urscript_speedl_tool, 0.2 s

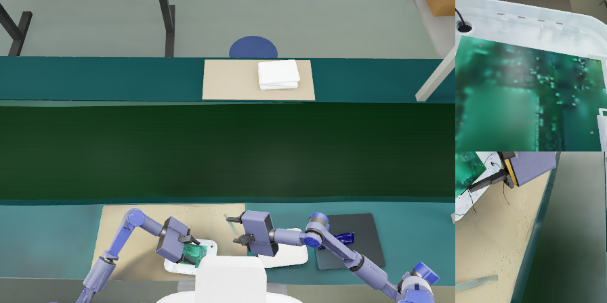R 7 1149 290, -83 51 24, -25 -72 65, 82. L -141 1299 243, 73 58 -35, -9 -43 -90, 82. Camera 1351, -1 89 46, 100 1 0

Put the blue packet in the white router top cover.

speedl(in_tool([0.000, 0.000, 0.000, 0.00, 0.00, 0.00]), a=5) # right
rq_move(0) # right
speedl(in_tool([0.010, 0.003, 0.001, 0.01, 0.00, 0.01]), a=5) # left
rq_move(0) # left
